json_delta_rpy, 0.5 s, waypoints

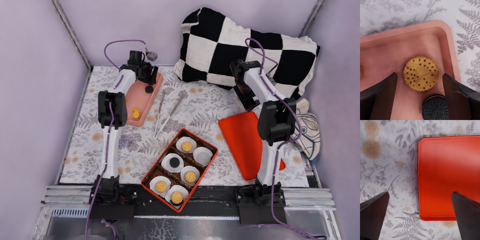R 413 -281 122, 14 -48 -87, -95 -30 1, 89. L 623 199 47, 61 -34 -72, -49 -87 1, 61. Camera -180 6 971, 50 2 -86, 1 -100 -2

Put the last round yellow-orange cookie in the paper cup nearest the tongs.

{"right": {"position": {"x": -0.1, "y": -0.2, "z": 0.1}}, "left": {"position": {"x": 0.6, "y": 0.1, "z": -9.3}, "rotation": {"roll": 0.2, "pitch": 0.3, "yaw": -0.5}, "grip": 0.66}}
